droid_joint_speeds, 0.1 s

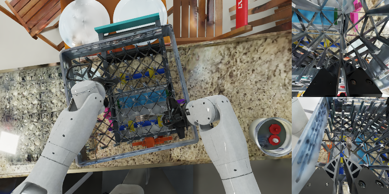R joints -130 46 115 -87 76 -8 79, 380 -176 229, -24 60 -76, 96 28 -9, 7. L joints 128 101 -106 -75 -41 -35 -41, 542 77 211, 29 11 -95, -28 96 3, 7. Camera 476 -204 1101, 0 12 -99, 1 -99 -12

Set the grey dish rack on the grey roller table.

[-0.12, -0.12, -0.08, 0.20, -0.10, -0.20, 0.10, 1.00, 0.27, 0.17, -0.13, 0.33, -0.07, 0.13, -0.15, 1.00]
